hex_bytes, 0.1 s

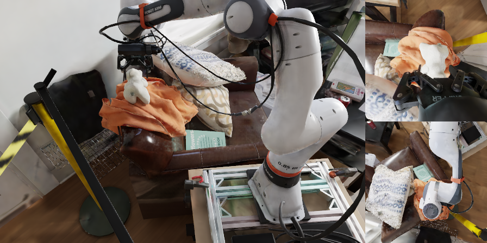R -201 656 859, -6 98 -17, -99 -8 -12, 88. Camera 1151, 0 74 67, 100 0 0

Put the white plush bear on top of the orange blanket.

80E7F77A77FA80A7F8013
